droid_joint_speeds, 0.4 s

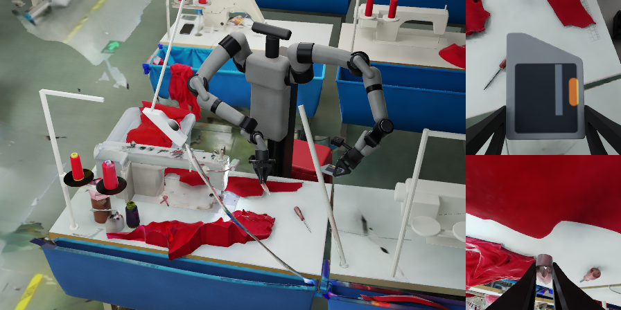R joints -59 12 -92 -105 -91 -31 -53, 312 159 70, 42 31 -85, -77 62 -15, 14. L joints -75 94 -102 -71 29 -53 -55, 226 457 193, 18 -52 -83, -98 -8 -16, 68. Camera 2014 1104 1600, -68 -44 -58, -54 84 0

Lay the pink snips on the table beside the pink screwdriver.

[0.11, -0.43, 0.12, 0.51, -0.01, -0.12, 0.08, 1.00, 0.00, 0.00, 0.00, 0.00, 0.00, 0.00, 0.00, 0.70]
